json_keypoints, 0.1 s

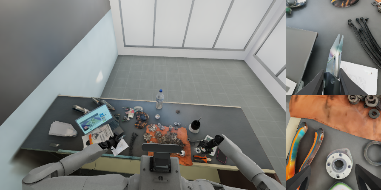R 372 -428 47, -14 53 -84, 97 24 -2, 65. L 430 333 59, 62 -42 -66, -57 -82 -1, 24. Camera -67 67 1247, 67 4 -74, 5 -100 -1
{"right": {"points": [389.7, -491.1, 147.2, 331.2, -438.0, 47.4, 413.6, -417.7, 46.0]}, "left": {"points": [355.8, 383.7, 137.8, 418.0, 314.8, 58.7, 443.0, 350.9, 59.0]}}

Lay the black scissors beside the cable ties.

{"right": {"points": [395.4, -485.8, 142.7, 338.1, -433.6, 41.5, 421.7, -412.7, 41.6]}, "left": {"points": [351.7, 361.9, 139.0, 422.9, 304.9, 60.3, 433.7, 321.9, 60.3]}}
